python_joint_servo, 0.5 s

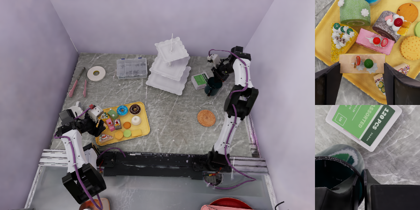R joints -11 131 122 -69 -27 -63, 477 -350 101, 27 41 -87, 82 -57 -1, 7. L joints 33 44 26 -51 46 62, 175 299 73, 60 -46 -65, -61 -79 0, 61. Camera -161 -13 972, 46 1 -89, 4 -100 1
right.servo_j([-0.192, 2.279, 2.121, -1.207, -0.466, -1.100])
right.gripper.move(0.007)
left.servo_j([0.575, 0.765, 0.453, -0.895, 0.797, 1.076])
left.gripper.move(0.061)

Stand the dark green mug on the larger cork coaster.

right.servo_j([-0.192, 2.288, 2.144, -1.210, -0.466, -1.099])
right.gripper.move(0.000)
left.servo_j([0.575, 0.766, 0.471, -0.911, 0.802, 1.082])
left.gripper.move(0.050)
